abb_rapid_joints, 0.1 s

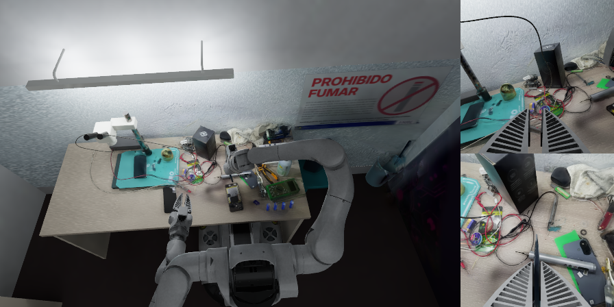R joints 31 -25 -122 -113 162 -9 -49, 520 49 156, 38 19 -90, 26 -96 -9, 8. L joints 159 22 -19 -166 -13 27 10, 370 271 184, 93 -2 -37, -13 -95 -28, 18. Camera -146 49 1367, 53 -1 -85, -6 -100 -2
T_ROB_R: MoveAbsJ [31.5,-25.2,-122.2,-112.6,161.9,-9.4,-49.0], vmax, fine, tool0;
T_ROB_R: g_MoveTo 8.3;
T_ROB_L: MoveAbsJ [158.8,22.1,-19.4,-166.2,-12.6,26.8,9.6], vmax, fine, tool0;
T_ROB_L: g_MoveTo 17.6;

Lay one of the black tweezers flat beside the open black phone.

T_ROB_R: MoveAbsJ [30.4,-23.3,-122.1,-112.5,161.4,-8.3,-49.2], vmax, fine, tool0;
T_ROB_R: g_MoveTo 4.5;
T_ROB_L: g_MoveTo 18.1;
